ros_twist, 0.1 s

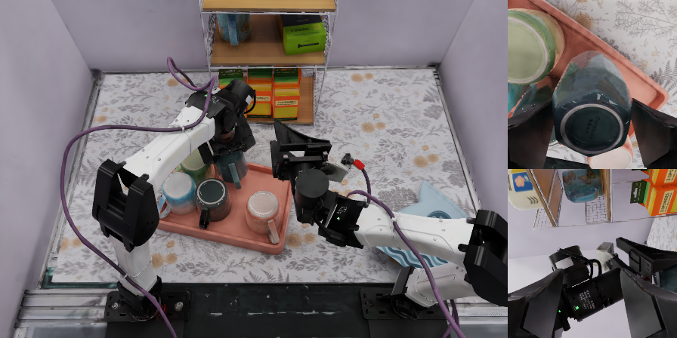R 294 -13 292, 99 10 -2, -4 12 -99, 61. L 345 111 149, 39 10 -92, 38 -92 6, 78. Camera -185 26 975, 50 2 -86, 0 -100 -3

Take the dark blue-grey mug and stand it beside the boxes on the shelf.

right_twist: {linear: {x: -0.001, y: 0.013, z: -0.002}, angular: {x: 0.03, y: -0.03, z: -0.05}}
right_gripper: {position: 0.060}
left_twist: {linear: {x: 0.051, y: -0.052, z: 0.117}, angular: {x: -0.90, y: -0.28, z: -0.08}}
left_gripper: {position: 0.037}
